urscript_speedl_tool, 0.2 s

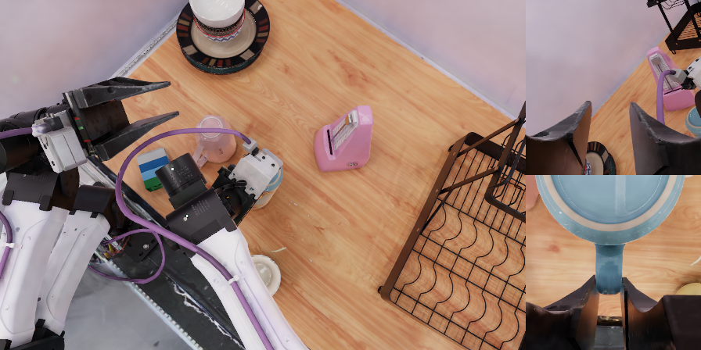R -58 664 114, 27 87 41, 78 5 -62, 17. L -136 431 217, 97 -19 12, 21 59 -78, 36. Camera 763, 0 97 25, 100 0 0

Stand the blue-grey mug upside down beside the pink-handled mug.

speedl(in_tool([-0.002, 0.000, -0.001, -0.01, -0.01, 0.00]), a=5) # right
rq_move(255) # right
speedl(in_tool([0.000, 0.000, 0.000, 0.00, 0.00, 0.00]), a=5) # left
rq_move(149) # left
